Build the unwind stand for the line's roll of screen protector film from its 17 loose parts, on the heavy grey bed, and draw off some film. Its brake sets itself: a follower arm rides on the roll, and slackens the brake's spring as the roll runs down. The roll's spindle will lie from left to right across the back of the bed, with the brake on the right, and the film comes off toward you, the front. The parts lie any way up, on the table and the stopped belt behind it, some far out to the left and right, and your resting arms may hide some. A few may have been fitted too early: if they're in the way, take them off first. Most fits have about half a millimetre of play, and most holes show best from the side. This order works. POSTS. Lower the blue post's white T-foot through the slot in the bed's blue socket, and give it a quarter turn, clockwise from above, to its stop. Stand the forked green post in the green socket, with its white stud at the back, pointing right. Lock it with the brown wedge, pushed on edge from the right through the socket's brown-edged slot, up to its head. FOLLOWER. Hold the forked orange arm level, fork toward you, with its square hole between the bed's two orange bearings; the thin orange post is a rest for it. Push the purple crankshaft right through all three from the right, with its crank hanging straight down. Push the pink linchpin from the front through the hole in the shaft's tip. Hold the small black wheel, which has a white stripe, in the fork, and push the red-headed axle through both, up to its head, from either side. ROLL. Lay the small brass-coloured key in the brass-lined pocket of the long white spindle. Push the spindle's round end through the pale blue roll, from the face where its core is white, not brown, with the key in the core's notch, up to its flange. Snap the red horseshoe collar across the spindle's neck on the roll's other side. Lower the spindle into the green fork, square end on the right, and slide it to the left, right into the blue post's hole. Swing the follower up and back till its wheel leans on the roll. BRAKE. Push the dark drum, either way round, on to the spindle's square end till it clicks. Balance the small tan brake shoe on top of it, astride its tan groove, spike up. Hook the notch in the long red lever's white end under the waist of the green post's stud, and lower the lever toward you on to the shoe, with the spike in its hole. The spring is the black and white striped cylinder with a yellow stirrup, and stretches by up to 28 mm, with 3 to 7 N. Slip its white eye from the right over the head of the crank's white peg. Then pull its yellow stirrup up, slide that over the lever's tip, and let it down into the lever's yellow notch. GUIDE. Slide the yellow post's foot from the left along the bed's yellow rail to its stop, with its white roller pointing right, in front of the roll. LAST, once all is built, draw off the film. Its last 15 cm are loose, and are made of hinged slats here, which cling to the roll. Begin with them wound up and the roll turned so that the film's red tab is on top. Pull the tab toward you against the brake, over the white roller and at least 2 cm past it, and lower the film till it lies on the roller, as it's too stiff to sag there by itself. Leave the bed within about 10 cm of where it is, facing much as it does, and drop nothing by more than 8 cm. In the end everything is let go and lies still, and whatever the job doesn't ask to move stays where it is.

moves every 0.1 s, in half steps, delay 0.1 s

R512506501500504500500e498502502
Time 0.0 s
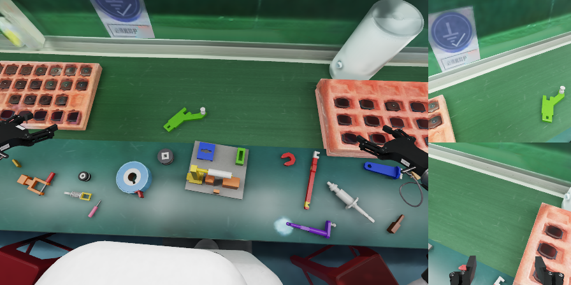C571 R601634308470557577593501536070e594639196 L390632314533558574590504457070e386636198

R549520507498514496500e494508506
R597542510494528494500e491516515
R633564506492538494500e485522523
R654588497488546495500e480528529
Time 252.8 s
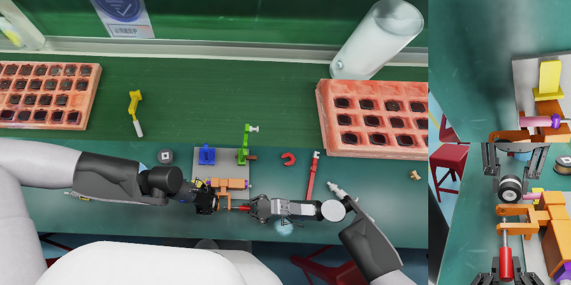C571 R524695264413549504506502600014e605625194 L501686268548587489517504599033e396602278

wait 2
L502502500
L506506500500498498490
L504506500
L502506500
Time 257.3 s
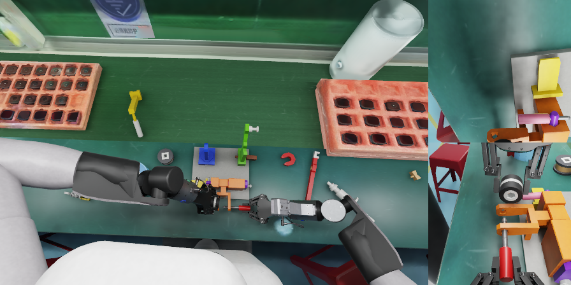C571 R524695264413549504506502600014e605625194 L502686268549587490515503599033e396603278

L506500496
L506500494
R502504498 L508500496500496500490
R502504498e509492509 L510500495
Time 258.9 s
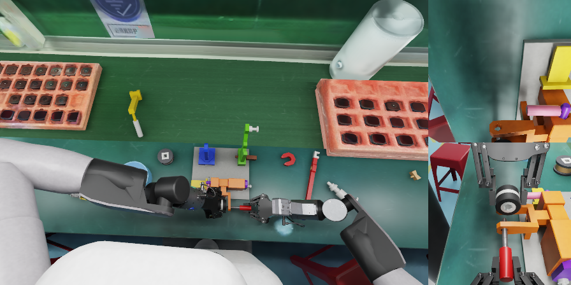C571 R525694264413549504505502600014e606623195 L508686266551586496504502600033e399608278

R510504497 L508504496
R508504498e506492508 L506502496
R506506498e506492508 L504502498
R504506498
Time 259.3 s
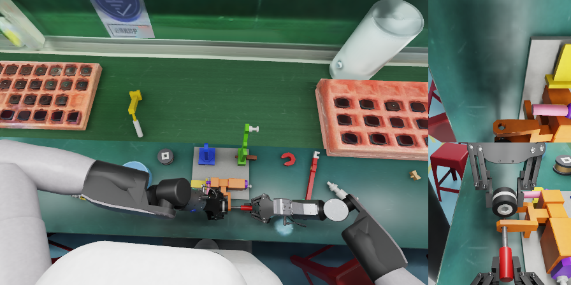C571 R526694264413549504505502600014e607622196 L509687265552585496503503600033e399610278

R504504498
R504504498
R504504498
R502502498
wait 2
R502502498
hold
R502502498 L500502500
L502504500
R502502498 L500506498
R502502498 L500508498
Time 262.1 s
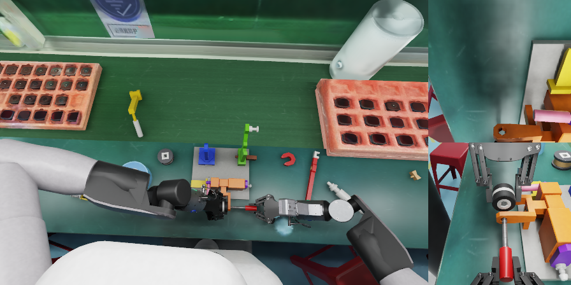C571 R530695264413550504506502600014e608620196 L509689265552585496503503600033e400609278

R502500496
R500500494
R498500494
R498500494
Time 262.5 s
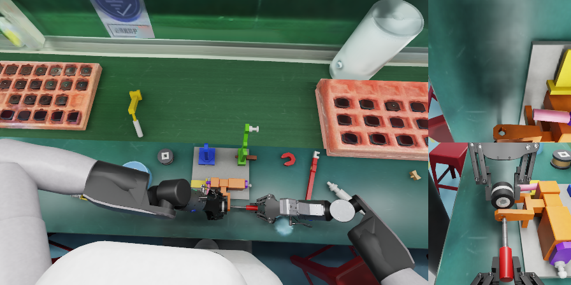C571 R531695264413550504506502600014e608620196 L509689265552585496503503600033e400609278

R498500494
R498500496
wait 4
L500504500
L500506500
L500510500
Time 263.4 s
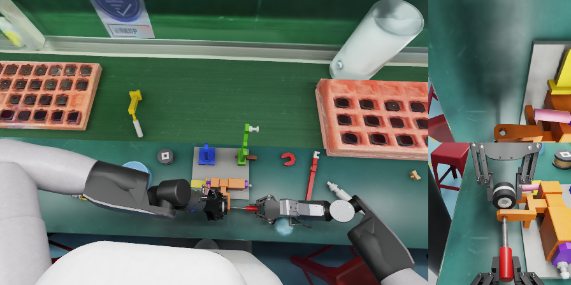C571 R530695264413550504506502600014e608620196 L509689265552585496503503600033e400609278

L500508500
L500508500500500502490
L502510500
L502512500500502502490
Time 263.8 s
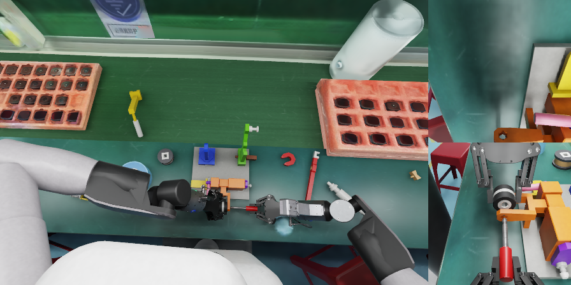C571 R530695264413550504506502600014e608620196 L509690265552585496503503600033e400610278

L500510500
L500508500
L500508500
L502510500500502502490
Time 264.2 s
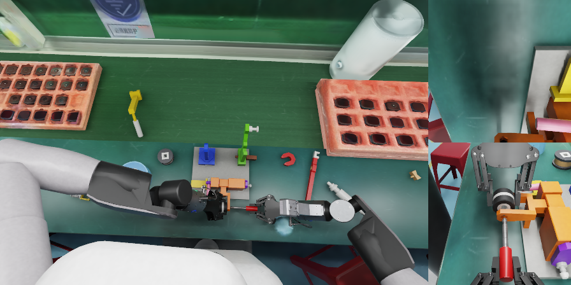C571 R530695264413550504506502600014e608620196 L508692265551586496503503600033e401610279

L502508502
L502508502
L500508502
L500508500
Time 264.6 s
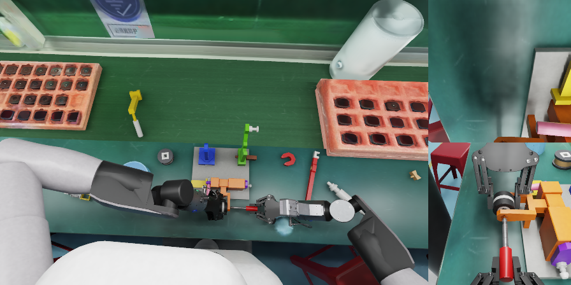C571 R530695264413550504506502600014e608620196 L509693265550586495504503600033e402610279

L500508500
L500504500
hold
hold
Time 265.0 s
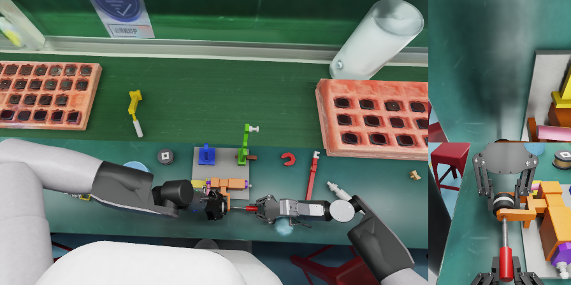C571 R530695264413550504506502600014e608620196 L509694265550586495504503600033e402611279

hold
L502502500
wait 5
R500500500502500506490
R502502500505500510490
R500504502502502506490
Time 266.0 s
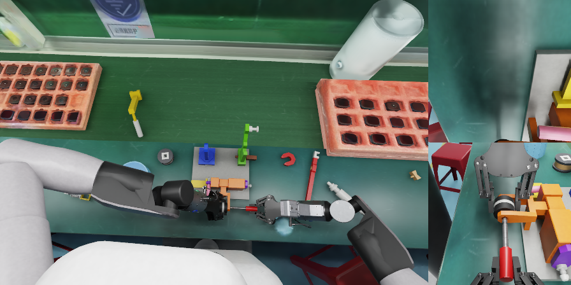C571 R530695263412547504505501600014e608620196 L509695265550586495504503600033e402611279

R496502502
R492500502
R490500503 L502500500
R490500503
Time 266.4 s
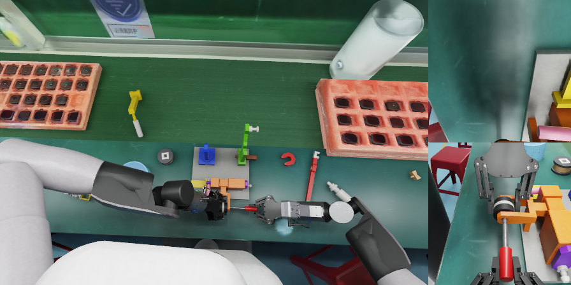C571 R529695264411546505505500600014e607622195 L509695265550586495504503600033e402611279

R492500502
R492500502e504498506
R490500503e504498506
R492500500
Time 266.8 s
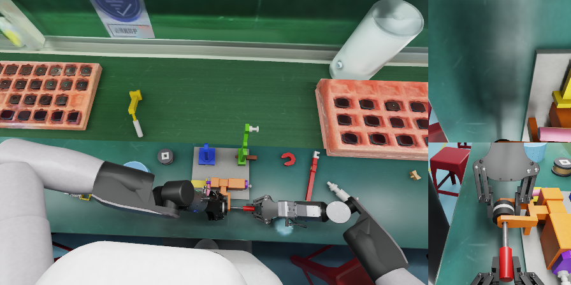C571 R527695264411546505506500600014e607622196 L509695265550586495504503600033e402611279

R492498502
R492498502
R492498502
R492498502
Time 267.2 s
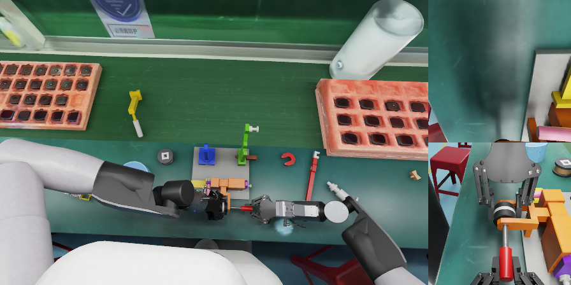C571 R526695264411546505505500600014e607622196 L509695265550586495504503600033e402611279

R492498502
R490498503
R492498502
R492498502
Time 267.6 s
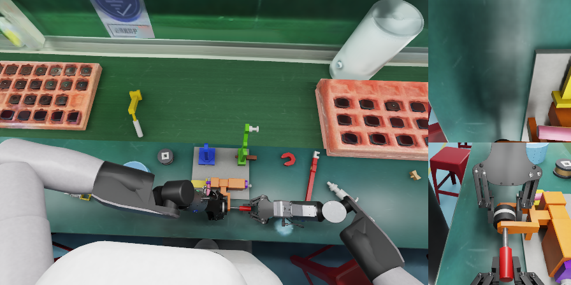C571 R525695264411546504505501600014e607623196 L509695265550586495504503600033e402611279

R492498502
R490498503
R492498502
R494498502
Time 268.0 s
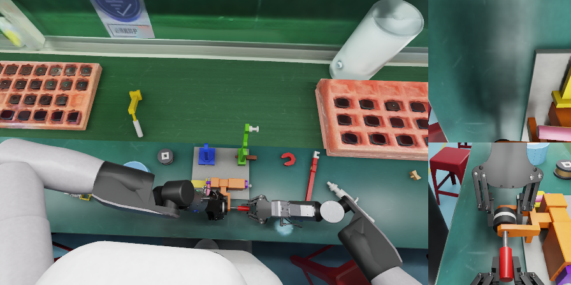C571 R523695264411546504505501600014e606623196 L509695265550586495504503600033e402611279

hold
hold
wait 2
L500500500500500500514
L500500500500500500513
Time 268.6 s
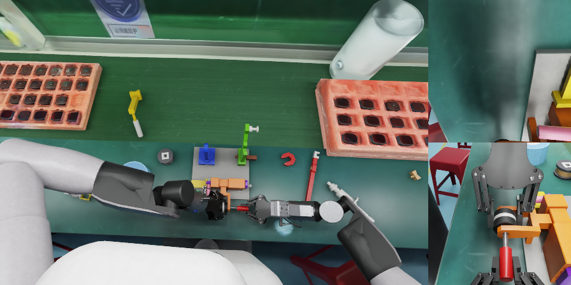C571 R523695264411546505505501600015e606624196 L509695265550586495504503600034e402611279

L500500500500500500510
hold
hold
hold
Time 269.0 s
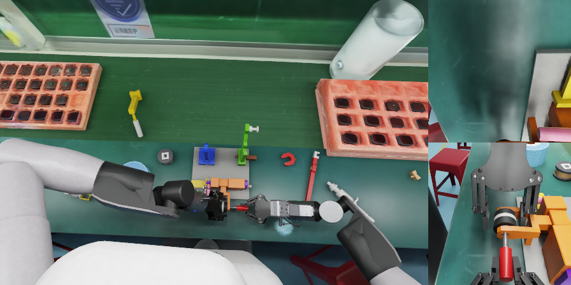C571 R523695264411546505506500600015e606624196 L509695265550586495504503600045e402611279

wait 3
L494490500
L490478501
L478454505
L472438508
L477414509502500500525
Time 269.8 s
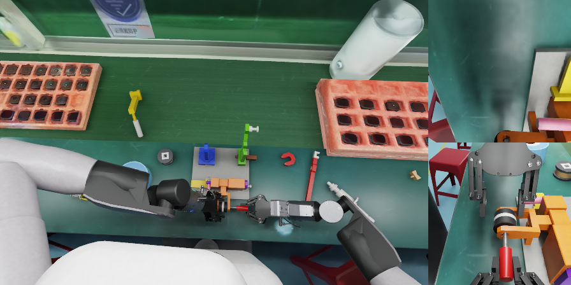C571 R523695264411546505506500600015e606624196 L506689264550586494504504600045e399608278

L482400507502500500525
L493434508504500500516
L499476510e496478502
L498498504e500486504
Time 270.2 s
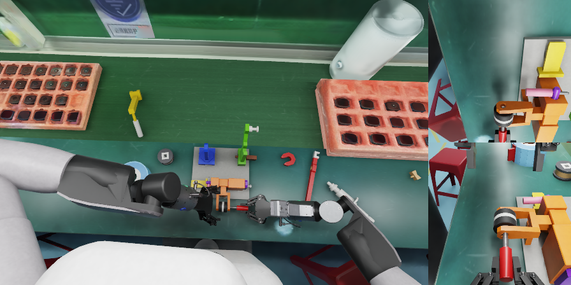C571 R523695264411546505506500600015e606624196 L503675265550586495504504600069e394601277

hold
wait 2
R498500500
R494500500
R492500500
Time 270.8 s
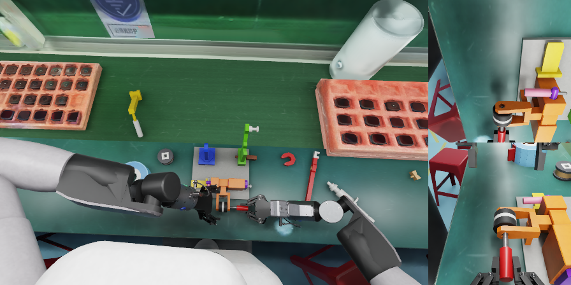C571 R523695264411546505506500600015e606624196 L503675265550587495504503600069e394599278

R490500501
R490500501
R490500503
R490498503
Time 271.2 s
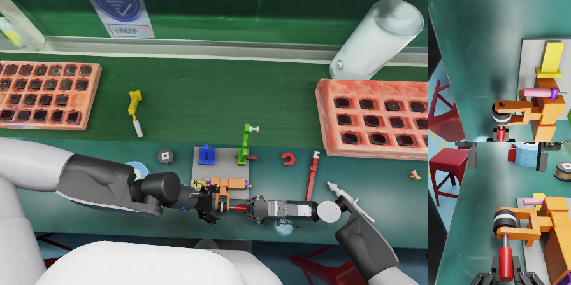C571 R521695264411546505506501600015e606625196 L503675265550587495504503600069e394599278

R492498502
R492498500
R490498503
R492498502
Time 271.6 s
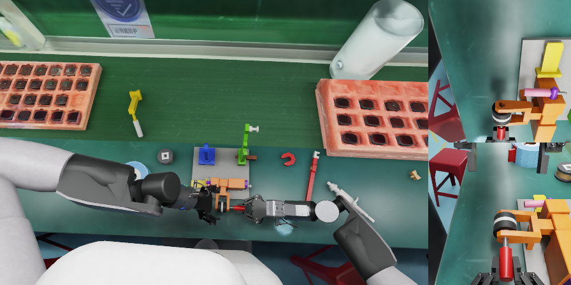C571 R520695264411546505506501600015e605625196 L503675265550587495504503600069e394599278

R492498502
R490498501
R488498503
R488498503
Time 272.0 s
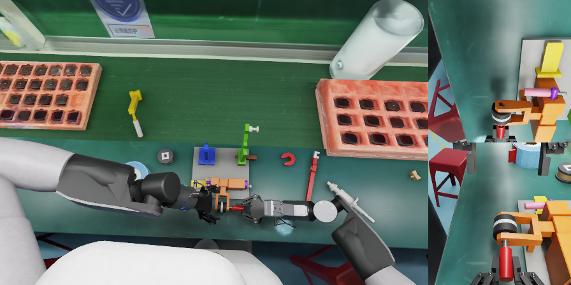C571 R519695264412546504505501600015e605626196 L503675265550587495504503600069e394599278

R500500500
R500500500
hold
hold
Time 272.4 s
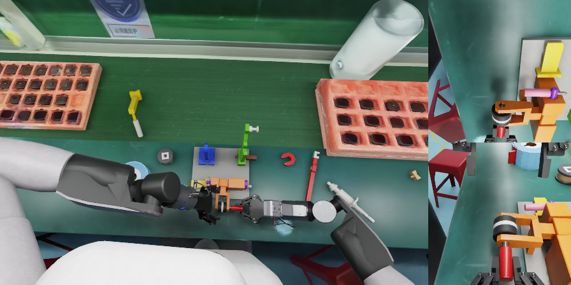C571 R518695264411546505505500600015e605626196 L503675265550587495504503600069e394599278

R496502500
R494502500
R494500500
R494498500
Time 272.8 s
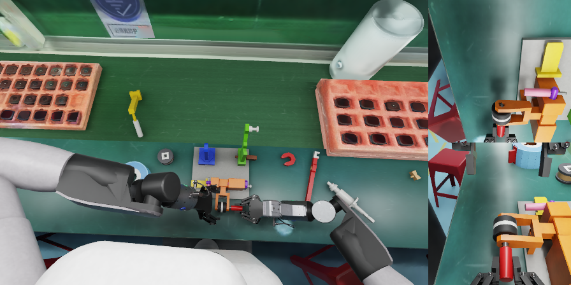C571 R518696264411546505506501600015e605626196 L503675265550587495504503600069e394599278

R494498500
R492500500
R492500500
R492498500
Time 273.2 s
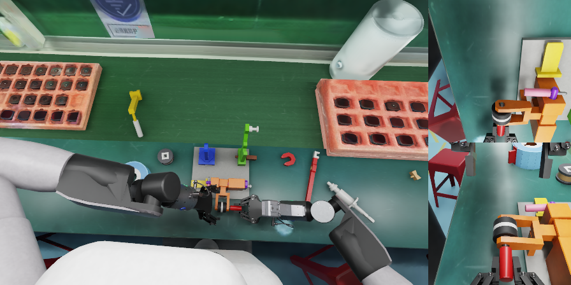C571 R517696264411546505506501600015e604627196 L503675265550587495504503600069e394599278

R494498500
R494498500
R492500500
R492500500
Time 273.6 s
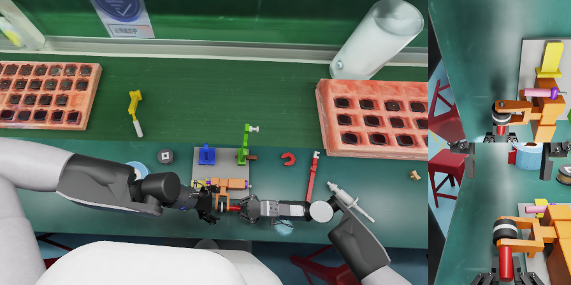C571 R516696264411546505506501600015e604627196 L503675265550587495504503600069e394599278

R492498500
R492498500
R492498500
R500500500
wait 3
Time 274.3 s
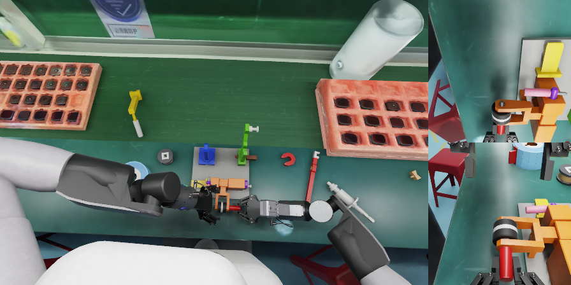C571 R516696264411546505505500600015e604627196 L503675265550587495504503600069e394599278

hold
R498500500500500500524
R498500500500500500524
R498500500500500500520
R500500498500500500505
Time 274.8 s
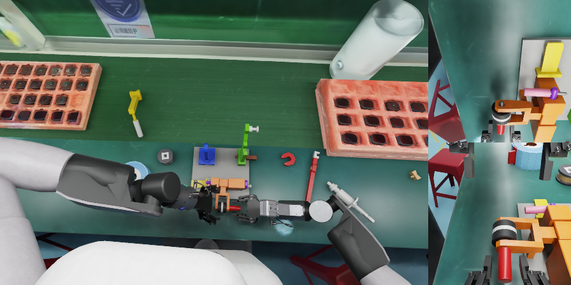C571 R516696264411546505506500600034e604627196 L503675265550587495504503600069e394599278

hold
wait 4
R530476498
R562452498
R560432496500498496533
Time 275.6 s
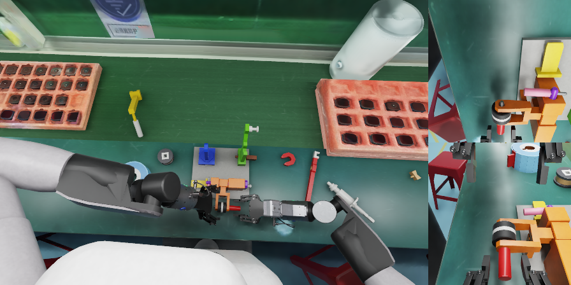C571 R519692264411545506506500600037e606624196 L503675265550587495504503600069e394599278

R540420492498498496533
R517448491498498498522
R507488492498498498505
R502504494
